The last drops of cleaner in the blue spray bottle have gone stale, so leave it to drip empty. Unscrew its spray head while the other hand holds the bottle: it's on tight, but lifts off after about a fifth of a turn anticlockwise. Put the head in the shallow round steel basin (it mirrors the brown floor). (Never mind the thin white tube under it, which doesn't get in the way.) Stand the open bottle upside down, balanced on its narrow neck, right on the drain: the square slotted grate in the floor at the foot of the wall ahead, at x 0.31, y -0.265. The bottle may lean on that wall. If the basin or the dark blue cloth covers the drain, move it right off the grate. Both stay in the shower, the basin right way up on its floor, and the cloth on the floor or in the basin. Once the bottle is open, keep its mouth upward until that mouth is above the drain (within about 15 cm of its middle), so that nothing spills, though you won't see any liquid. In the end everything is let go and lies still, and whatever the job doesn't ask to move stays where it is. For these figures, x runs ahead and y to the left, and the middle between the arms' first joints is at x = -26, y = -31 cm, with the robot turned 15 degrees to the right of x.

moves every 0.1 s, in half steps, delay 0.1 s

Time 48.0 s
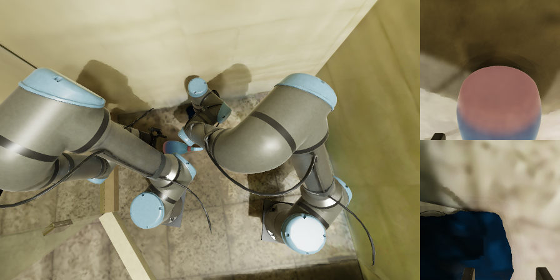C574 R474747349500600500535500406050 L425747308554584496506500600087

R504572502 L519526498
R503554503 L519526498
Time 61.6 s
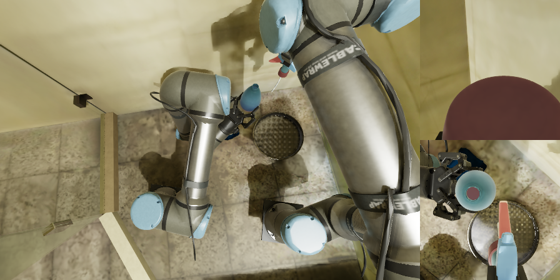C574 R548630345498600497564503577015 L527687347566462565431502572081

R528640508494500499490 L350534525489456506490
R530642501 L350536525491456508490
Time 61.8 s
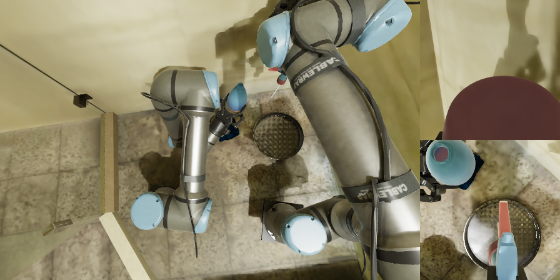C574 R551643346498600496564504576015 L514690349557466575421503562081

R530642499 L350534525489456506490
R531642493 L350536525489456506490
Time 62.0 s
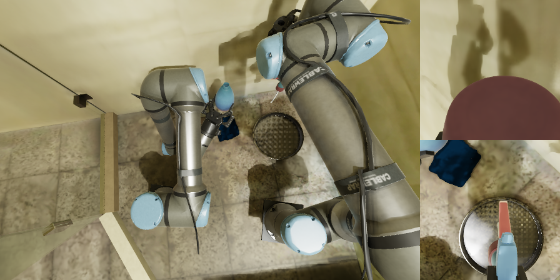C574 R553656346498600495564505576015 L500693352547470583413502550081

R531642490499502498490 L350534522489456506490
R531642485 L357536522490456510490
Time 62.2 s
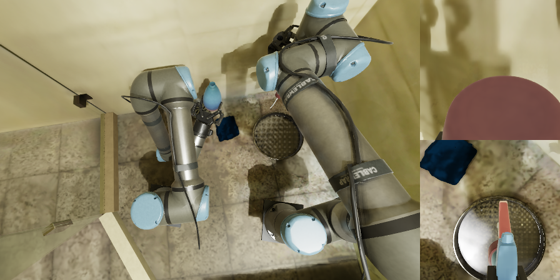C574 R556669345498600495564505576015 L486696354535473590407502537081

R532640482 L364534521490458513490
R534638475 L404538522493464542490
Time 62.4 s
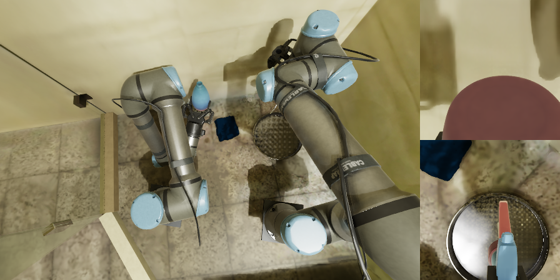C574 R559682344499600494565505576015 L473699356523477595403500524081

R536638471 L437540521492468569490
R538636464502498499490 L481542518492478597490
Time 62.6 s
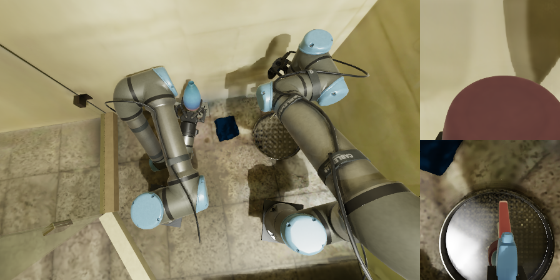C574 R562695342499600494565505576015 L464703358515482597402487512081

R537636460504498499490 L496540517491484606490
R537628454 L510540515491492611490
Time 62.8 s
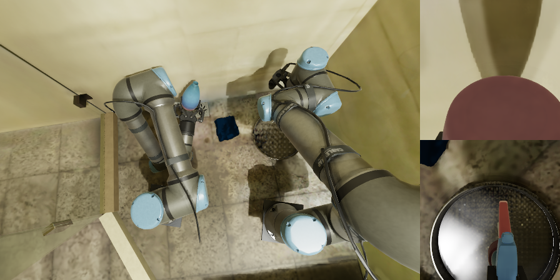C574 R565707339499600495564504576015 L462707360512489599410457506081

R536624452504500499490 L511536517491496611490
R531600456504498499490 L511538517491500611490
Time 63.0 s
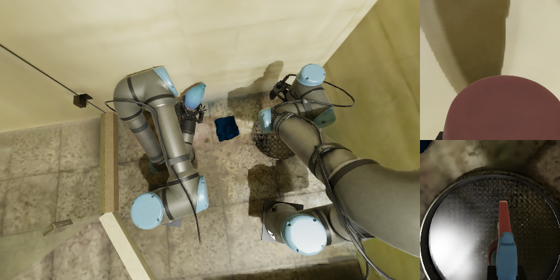C574 R569719335499600497564503577015 L463711361512497599431428506081

R527584460 L508536516492504613490
R518552472502498499490 L508538516492510613490
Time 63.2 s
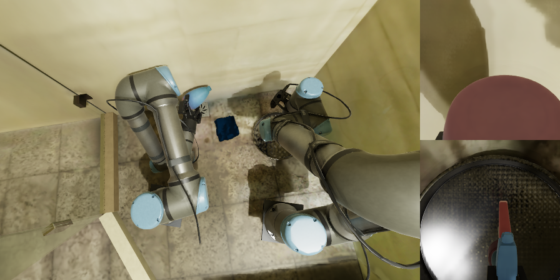C574 R572728331500600498564501577015 L464715363512504599460409509081

R512536480 L508536516491512611490
R505514491 L510538515492518610490
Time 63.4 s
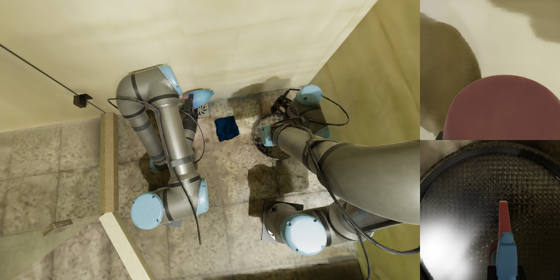C574 R573733328500600499564501577015 L464718365512512599496401513081

R501508494 L510538515492520610490
L510538515491526609490
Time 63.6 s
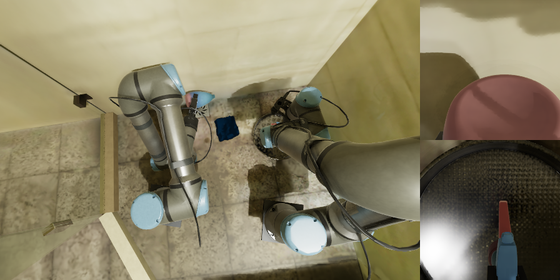C574 R574734327500600499563501577015 L465722366512519597531406515081

L510536515491528609490
L510536515491534609490
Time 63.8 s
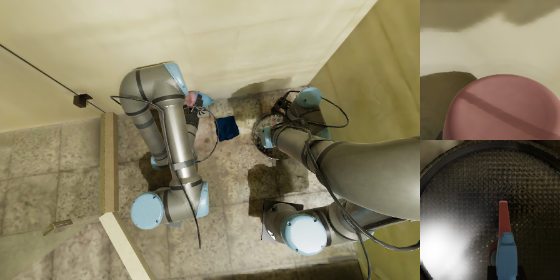C574 R574734327500600499563501577015 L466726367512527596562423513081

L510536515491536606490
L507532515492536594490
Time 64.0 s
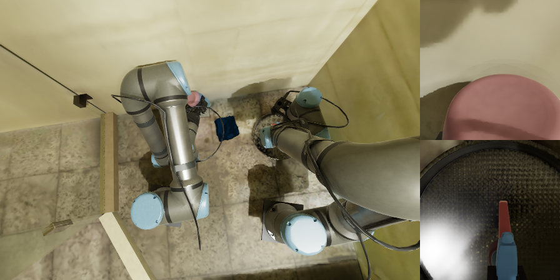C574 R574734327500600499563501577015 L467730369512534593586450507081

L506528513493534583490
L505520509496526558490
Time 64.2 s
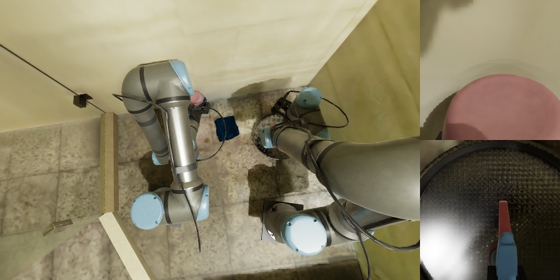C574 R574734327500600499563501577015 L467733370511540591597477498081

L505512506496518539490
L503504503498508517490
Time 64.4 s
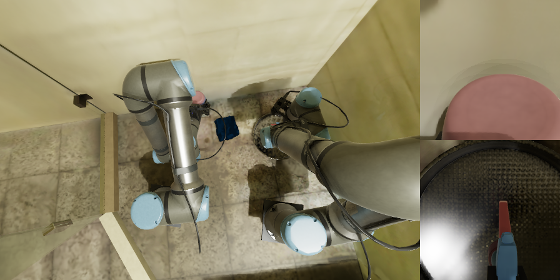C574 R574734327500600499563501577015 L468735371511544589599495490081

L503498503499504506490
hold
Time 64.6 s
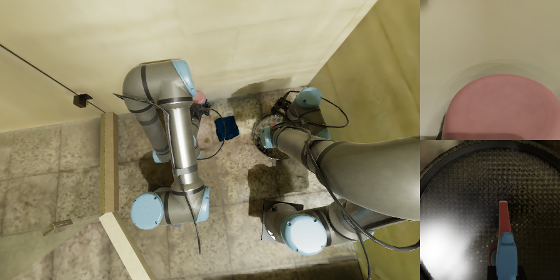C574 R574734327500600499563501577015 L468736371511545589599500488081

hold
hold
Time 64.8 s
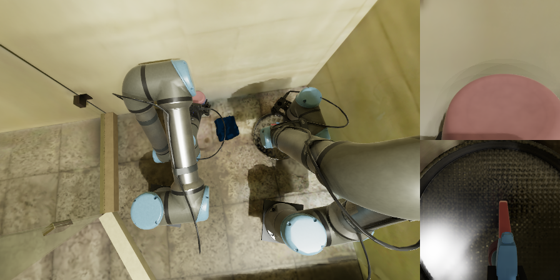C574 R574734327500600499563501577015 L468735371512545589599499487081

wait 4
R500512500 L499504498
R500524500 L499510498501500502490
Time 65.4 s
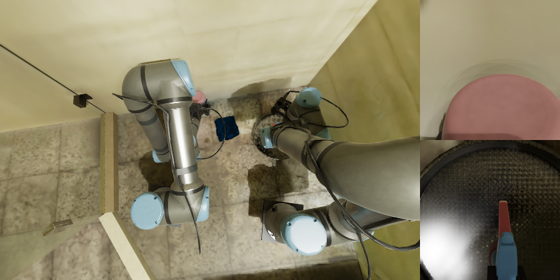C574 R574735327500600499563501577015 L468735371512545589599499487081

R502548499 L499516498
R502562499 L498520501500498503490
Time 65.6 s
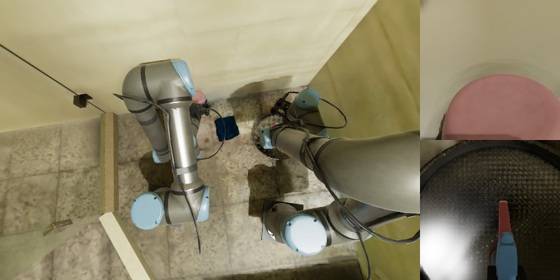C574 R574737327500600499563501577015 L468736371511544589599500487081

R500564497 L500518500
R500554497 L500516500
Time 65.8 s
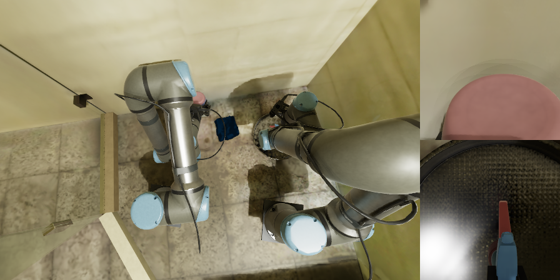C574 R574743327500600499563501577015 L467737371511544589599501488081

R500536500 L502514499
R500526500 L500512500
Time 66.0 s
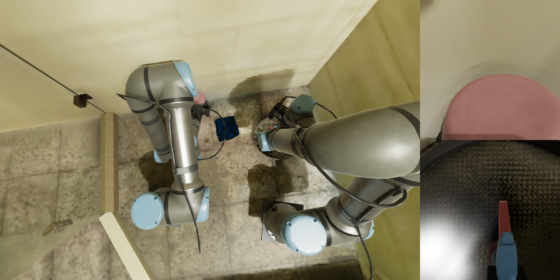C574 R574748327500600499563501577015 L467739371510545589599501488081

R500516500 L500510500
R500512500 L500510500
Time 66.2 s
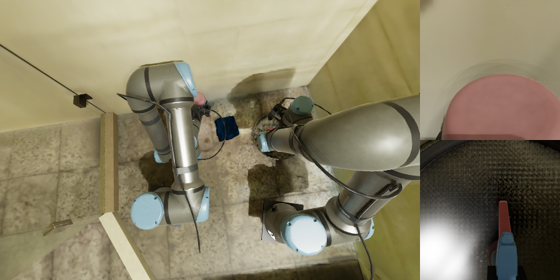C574 R574750327500600499563501577015 L468739371510545589599501488081

R500506500 L500506500
L502504499
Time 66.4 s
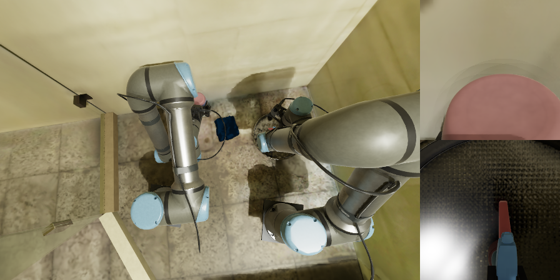C574 R574751327500600499563501577015 L467740371510545589599501488081

hold
hold
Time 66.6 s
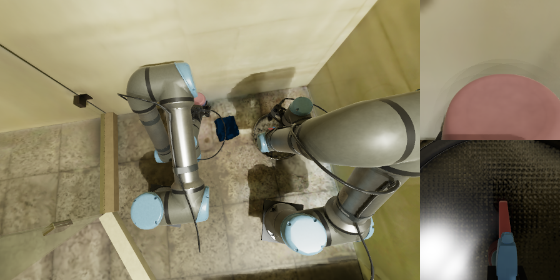C574 R574751327500600499563501577015 L468740371510545589599501488081

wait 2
R500500500503500500530 L500504500
R500500500503500500530 L500506500
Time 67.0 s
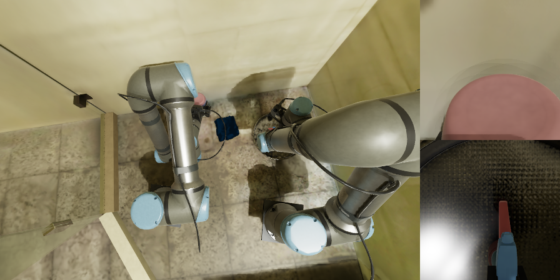C574 R574751327500600499563501577015 L468740371510545589599501488081

R500500500500500500530 L500504500500500500514
R501500502500500500520 L500502500500500500506
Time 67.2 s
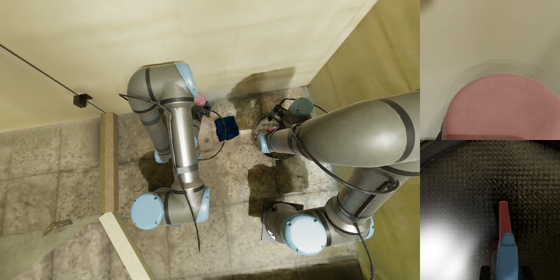C574 R574751327500600500563500577031 L468741371510544589599501488081

R501500502500500500508 L499504498500500500506
hold
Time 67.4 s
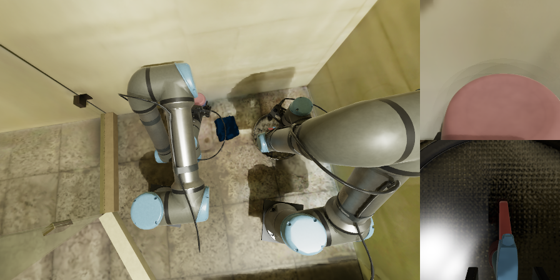C574 R574751327500600499563500577045 L468741371510544589599501488085

R500486500
R500472500 L498500501
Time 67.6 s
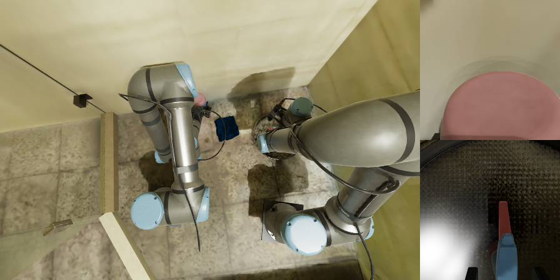C574 R574751327500600499563500577045 L468741371510544589599501488087

R498442501 L500494490
R500426500 L498488478
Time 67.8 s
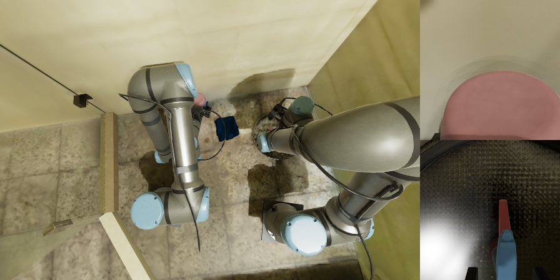C574 R574748327500600499563501577045 L468741371510544589599501488087

R500396500 L495480460497500500500
R500380500 L492478450
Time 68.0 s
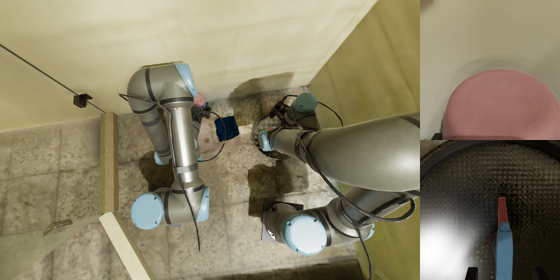C574 R574741327500600499563501577045 L467740368510545589599501488087

R500380503 L489484436480500501500
R500394503 L486492429468498503500
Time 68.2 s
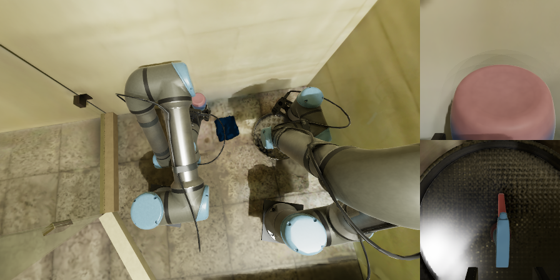C574 R574730326500600499563501577045 L467738363510547588599500488087

R500428503 L475478441458498503500
R500450503 L464460460463496505500
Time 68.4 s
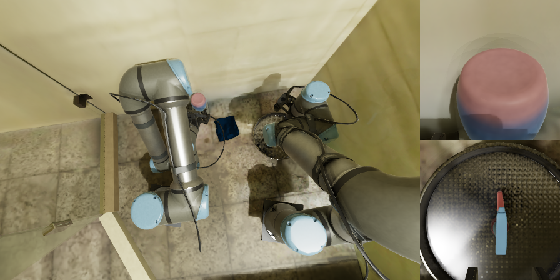C574 R574721327500600499563501577045 L465737357510557582599500489087

R500480500 L462436482471496506500
R500488500 L467428491479498507500
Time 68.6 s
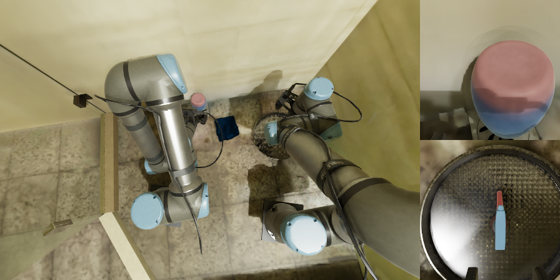C574 R574717327500600499563501577045 L462733354508566574599500490087

L483430483484502503500
L496438470483504501500
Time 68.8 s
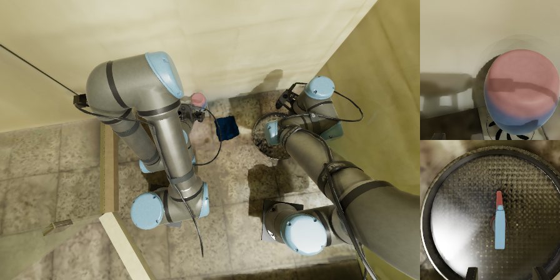C574 R574716327500600499563500577045 L459727353506571570599501490087

L509462467487504500500
L510478474492504499500
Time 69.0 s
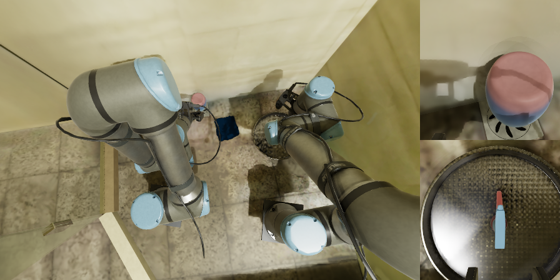C574 R574716327500600499563500577045 L459722350507575566599500489087

L507496484
L504498492
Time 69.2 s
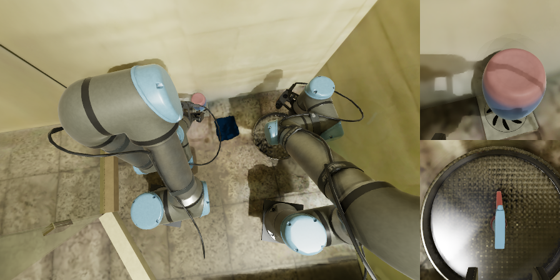C574 R574716327500600499563500577045 L460720348508576564599500488087

hold
hold
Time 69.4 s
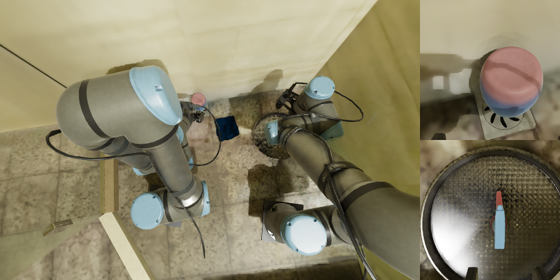C574 R574716327500600500563500577045 L460720347509576564599500487087

hold
hold
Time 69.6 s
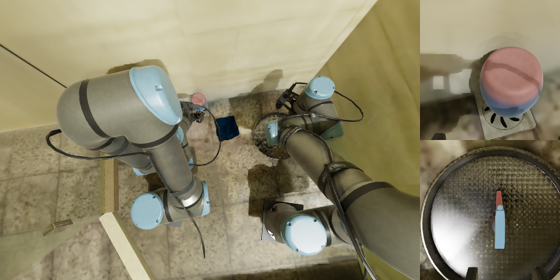C574 R574716327500600500563500577045 L460720347509576564599500487087

hold
hold
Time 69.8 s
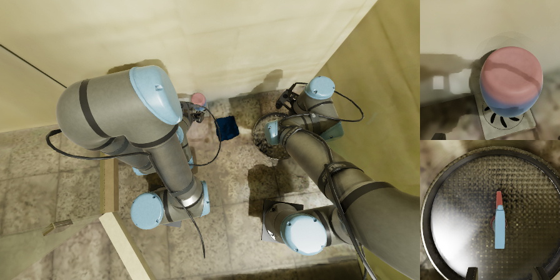C574 R574716327500600500563500577045 L460720347509576564599500487087

hold
hold
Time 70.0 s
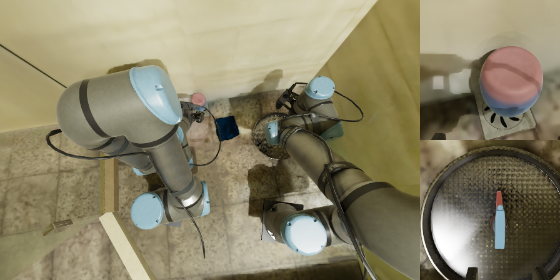C574 R574716327500600500563500577045 L460720347509576564599500487087

hold
hold
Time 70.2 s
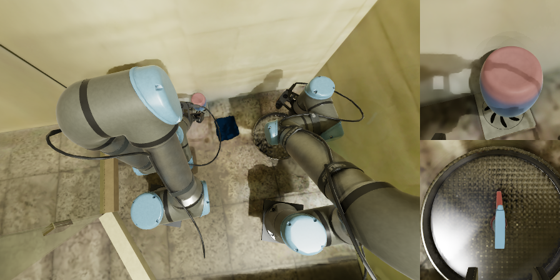C574 R574716327500600500563500577045 L460720347509576564599500487087

hold
hold
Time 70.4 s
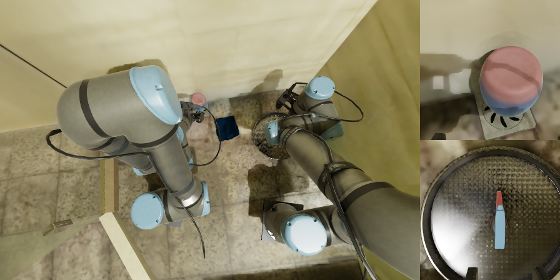C574 R574716327500600500563500577045 L460720347509576564599500487087

hold
hold
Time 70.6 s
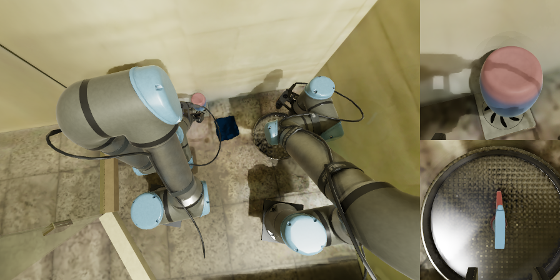C574 R574716327500600500563500577045 L460720347509576564599500487087

done
